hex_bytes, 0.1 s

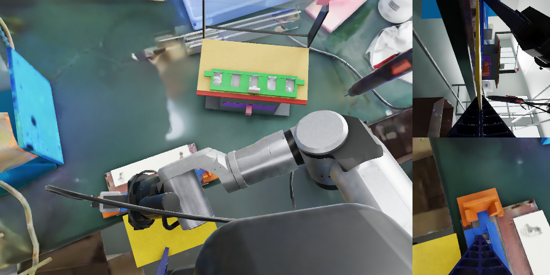R -199 883 50, -62 78 -5, -8 0 100, 0. L -98 897 -64, 18 0 98, 0 -100 0, 3. Camera 919, 0 97 24, 100 0 0

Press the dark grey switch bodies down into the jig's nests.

8138007C88017EC806FFF800800800800800800FFF
